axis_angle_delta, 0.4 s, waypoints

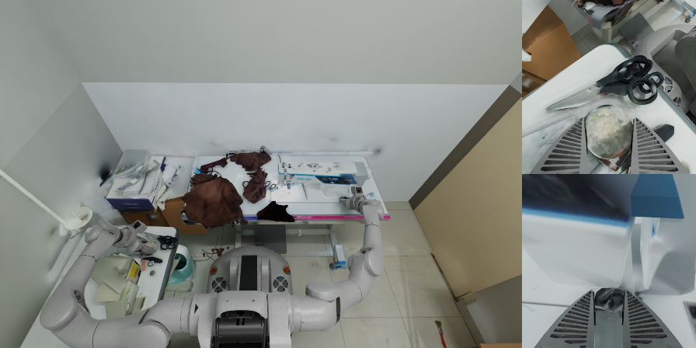R 688 -569 24, 67 5 -74, 8 -100 0, 44. L 390 518 28, 22 -19 -96, -66 -75 0, 70. Camera -129 -41 1233, 64 -2 -77, -1 -100 1

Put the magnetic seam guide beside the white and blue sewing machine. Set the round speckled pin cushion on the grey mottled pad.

right position: -4.3 -4.0 5.9; rotation: -0.04 -0.04 -1.00 5.2; gripper: 0.0
left position: 2.6 6.3 5.5; rotation: 0.00 0.03 1.00 16.6; gripper: 2.9
